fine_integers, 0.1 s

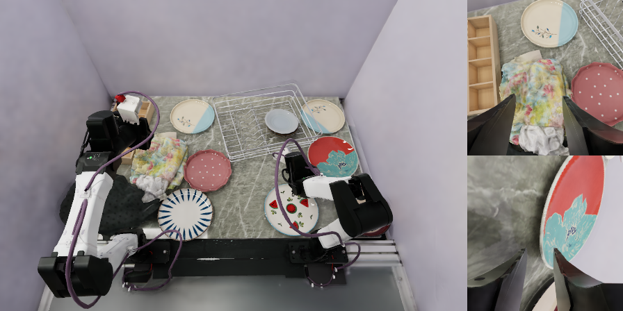R 313 -327 47, 70 -40 -59, 38 -49 79, 32. L 326 281 280, 87 -23 -43, -26 -97 0, 54. Camera -174 3 955, 52 -2 -85, -1 -100 2
31271,-32742,4675,21074,9125,6984,3186,32630,28064,27998,25265,-3347,15904,5403

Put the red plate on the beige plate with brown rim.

31550,-32646,4963,21066,9091,7097,3239,32656,28069,27993,25254,-3338,15891,5398
